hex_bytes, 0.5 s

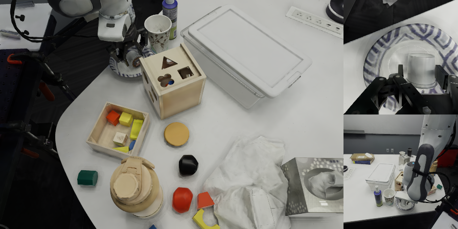R -132 579 517, 6 100 5, 80 -8 59, 55. Camera 612, 0 89 46, 100 0 0

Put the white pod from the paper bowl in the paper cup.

8047F97D87FF7FD81DF85
